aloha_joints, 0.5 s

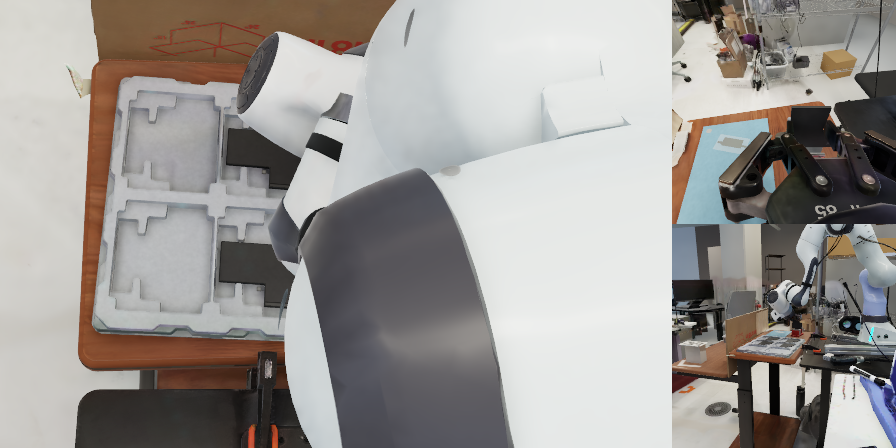R joints 22 29 -18 -127 -56 115 -28, 457 -159 110, -18 -86 -48, -98 20 -1, 43. Camera 148 200 851, 38 -19 -91, -9 -98 16
[0.386, 0.501, -0.307, -2.225, -0.985, 2.011, -0.493, 0.50]

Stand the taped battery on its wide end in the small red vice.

[0.385, 0.534, -0.303, -2.217, -0.984, 2.030, -0.476, 0.04]
